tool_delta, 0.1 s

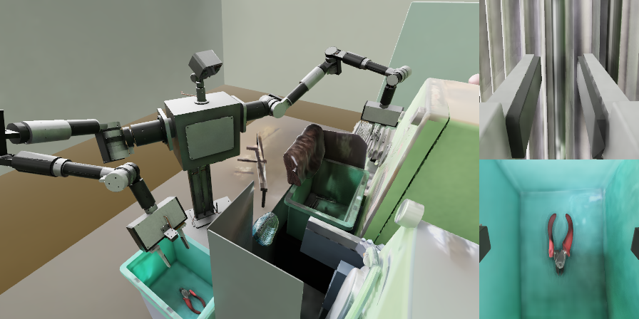R -193 650 431, 39 88 -29, -60 0 -80, 69. L 671 549 1031, 15 97 21, 83 0 -56, 16. Base. Head 24 39. Camera 930, 0 56 83, 100 0 0

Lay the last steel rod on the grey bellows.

R500500500500500500501 L504498490501500500499 B500500500
